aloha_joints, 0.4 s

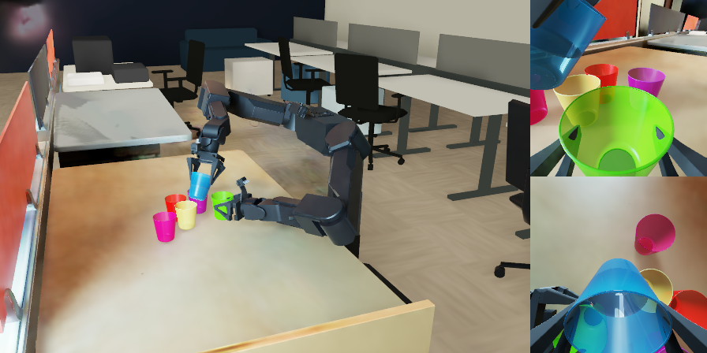R joints -105 15 101 -100 -110 -37 46, 589 64 184, 39 37 -84, 71 -71 1, 73. L joints 54 -52 -87 120 62 21 6, 520 71 86, 64 -76 -9, -77 -64 0, 69. Torso joints 160. Base. Camera 958 1645 783, -33 -88 -34, -94 35 0
[0.942, -0.907, -1.526, 2.103, 1.079, 0.359, 0.110, 0.69, -1.831, 0.258, 1.768, -1.745, -1.914, -0.650, 0.803, 0.73, 0.160, 0.000, 0.000, 0.000]

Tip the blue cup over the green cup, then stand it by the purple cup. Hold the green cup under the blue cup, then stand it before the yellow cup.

[0.934, -0.833, -1.527, 2.121, 1.050, 0.439, 0.074, 0.59, -1.719, 0.365, 1.711, -1.968, -1.781, -0.793, 0.558, 0.66, 0.160, 0.000, 0.000, 0.000]
